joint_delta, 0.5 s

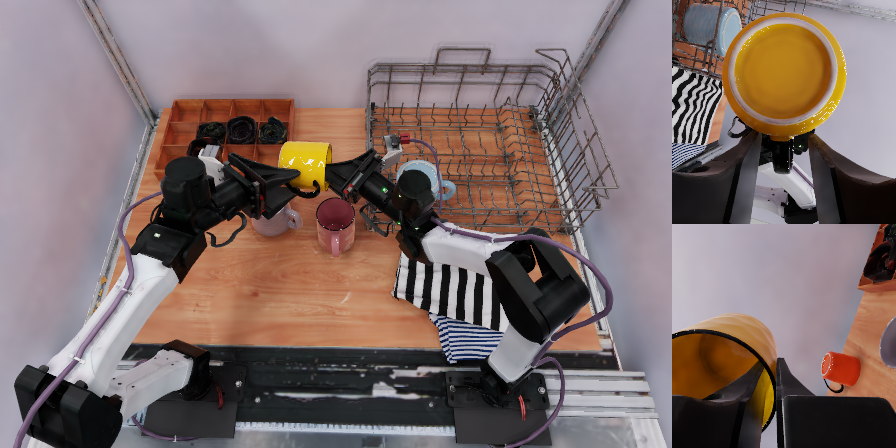R joints 36 98 51 56 -16 76, 352 53 268, 60 78 15, 30 -5 -95, 6. L joints -18 58 51 -7 25 -88, 289 99 315, 70 -67 -23, 23 -10 97, 39. Camera -166 -1 948, 50 3 -86, 2 -100 -2

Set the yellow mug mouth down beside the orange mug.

R502496499499504498494 L498497501504495502461
